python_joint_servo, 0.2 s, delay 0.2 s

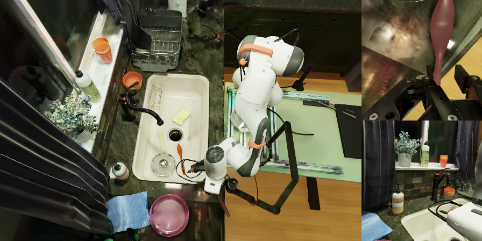R joints 54 5 18 -146 26 156 -77, 128 470 52, -16 21 -97, -82 -57 2, 35. Camera 261 698 1221, 7 -45 -89, -99 -14 -1
arm.servo_j([0.948, 0.082, 0.314, -2.547, 0.460, 2.731, -1.345])
arm.gripper.move(0.035)

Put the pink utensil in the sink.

arm.servo_j([0.965, 0.172, 0.328, -2.540, 0.461, 2.838, -1.332])
arm.gripper.move(0.034)
